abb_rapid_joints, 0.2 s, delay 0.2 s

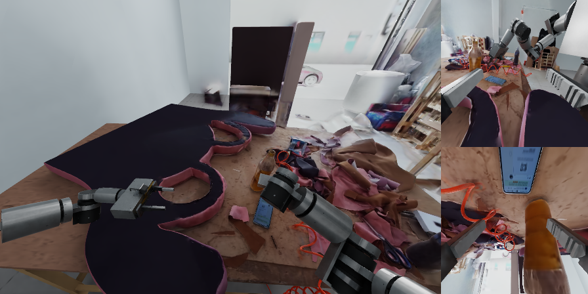R joints 142 -104 38 73 2 -104 71, 534 -248 146, 51 -18 -84, 36 93 3, 78. L joints -123 -50 162 -76 19 -60 -61, 406 193 256, -7 -100 0, -99 7 10, 78. Torso joints 141. Base. Camera 74 0 716, 82 0 -58, -1 -100 0
T_ROB_R: MoveAbsJ [142.1,-103.7,38.3,72.7,1.9,-104.2,71.1], vmax, fine, tool0;
T_ROB_R: g_MoveTo 77.7;
T_ROB_L: MoveAbsJ [-123.1,-49.9,161.8,-76.0,19.2,-60.3,-61.2], vmax, fine, tool0;
T_ROB_L: g_MoveTo 77.6;
Set_torso [141.0];
Set_base [0.0,0.0,0.0];

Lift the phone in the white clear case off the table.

T_ROB_R: MoveAbsJ [142.0,-99.8,19.3,59.6,5.2,-87.7,87.8], vmax, fine, tool0;
Set_base [-0.1,-0.1,0.0];
